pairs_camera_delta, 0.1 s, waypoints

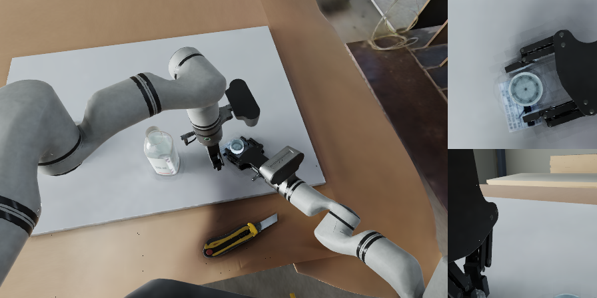R 37 -6 759, -61 -48 63, 76 -57 30, 51. L -23 29 700, 6 43 90, 35 84 -42, 10. Camera 708, 0 -45 -89

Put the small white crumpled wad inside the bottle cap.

R: position x=+0 y=+0 z=+0 rotation rx=+0.0 ry=-0.1 rz=-0.1 grip=+1 | L: position x=+34 y=-30 z=+17 rotation rx=+4.7 ry=-3.2 rz=-18.3 grip=-10
